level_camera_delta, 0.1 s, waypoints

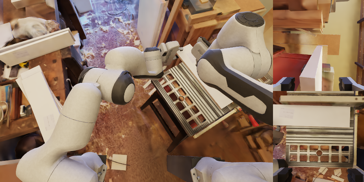R 288 586 318, 1 100 -1, 52 -1 -86, 77. L 268 838 592, 96 11 25, 10 -99 6, 61. Camera 852, 0 93 37, 100 0 0

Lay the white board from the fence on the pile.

R500500500500501500501 L501495497499499501502
